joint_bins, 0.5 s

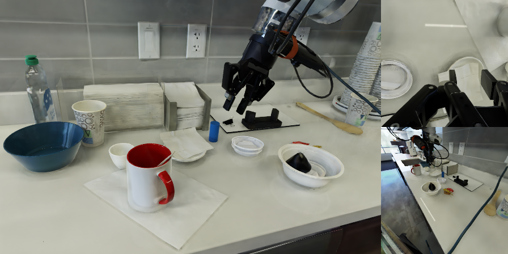R joints 2 4 -4 -126 27 135 -1, 569 39 172, 13 32 -94, 29 89 34, 34. Camera 213 495 401, 66 -60 -45, -64 -76 6

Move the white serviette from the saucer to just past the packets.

122 151 129 143 137 133 125 105
